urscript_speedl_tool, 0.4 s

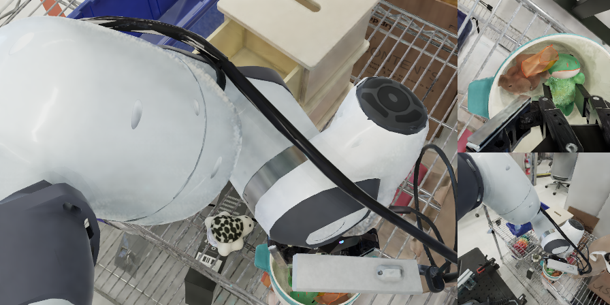R 102 882 317, -13 99 -9, -99 -13 -3, 32. Camera 910, 0 88 48, 100 0 0

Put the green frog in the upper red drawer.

speedl(in_tool([-0.014, 0.030, -0.233, 0.25, -0.19, 0.46]), a=5)
rq_move(255)
